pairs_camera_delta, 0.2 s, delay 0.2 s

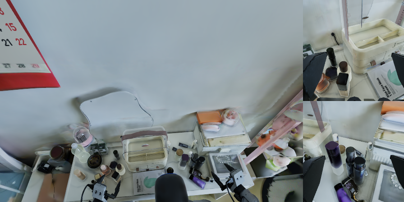R 340 342 794, -44 -47 76, 89 -34 31, 82. L -196 385 778, 33 -53 78, 94 25 -23, 82. Camera 1107, -1 -65 -76

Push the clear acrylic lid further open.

R: position x=-17 y=-23 z=+30 rotation rx=-4.2 ry=-0.6 rz=-6.8 grip=-22 | L: position x=+20 y=-30 z=+12 rotation rx=+6.2 ry=+4.9 rz=+5.9 grip=-40
